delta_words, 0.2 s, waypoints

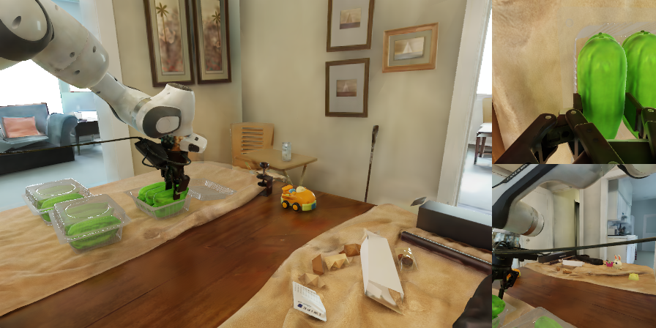R -241 347 930, -19 96 21, -65 -28 70, 46. Camera 435, 0 27 96, 100 2 0

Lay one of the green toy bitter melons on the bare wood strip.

R right 8 up 43 near 13 tipaway 0 close 40
